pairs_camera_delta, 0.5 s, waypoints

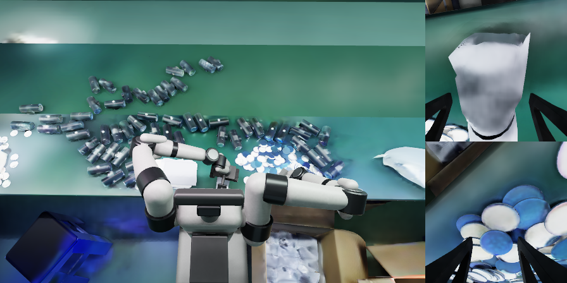R 376 209 1246, 17 35 92, -78 -52 35, 51. L 58 180 1243, 0 45 89, -98 -16 8, 89. Camera 1233, 0 -46 -89

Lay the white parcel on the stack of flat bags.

R: position x=+2 y=+0 z=+3 rotation rx=+0.5 ry=+0.0 rz=-0.1 grip=+1 | L: position x=+1 y=+7 z=+9 rotation rx=-0.1 ry=+0.5 rz=+0.5
